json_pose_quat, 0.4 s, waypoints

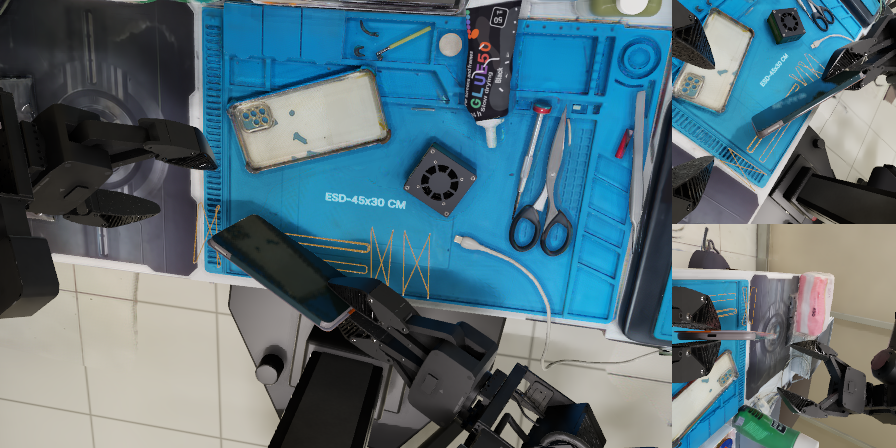R 246 -20 103, 24 91 -33, 95 -16 25, 8. L 326 140 116, -28 -49 -83, -71 69 -16, 84. Camera 537 -91 702, -34 13 -93, 16 -97 -19
{"right": {"position": [0.246, -0.020, 0.103], "rotation": [0.287, -0.574, -0.580, -0.502], "gripper": 0.008}, "left": {"position": [0.326, 0.140, 0.116], "rotation": [0.232, 0.352, -0.889, 0.181], "gripper": 0.084}}

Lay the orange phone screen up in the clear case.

{"right": {"position": [0.251, -0.019, 0.107], "rotation": [0.150, -0.411, -0.708, -0.555], "gripper": 0.000}, "left": {"position": [0.303, 0.125, 0.121], "rotation": [0.306, 0.474, -0.807, 0.173]}}
